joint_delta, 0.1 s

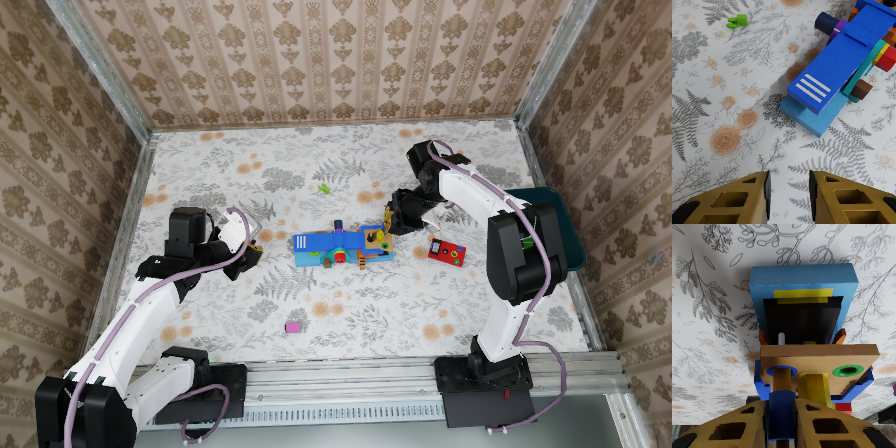R joints 13 105 76 -52 -30 107, 329 -126 100, -1 51 -86, -100 -2 0, 14. L joints -13 58 36 -26 28 28, 261 179 150, 50 -56 -67, -74 -67 1, 21. Camera -138 -9 939, 49 1 -87, -3 -100 -2

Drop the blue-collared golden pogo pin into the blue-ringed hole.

R500500499501500498498 L500500500500500500499
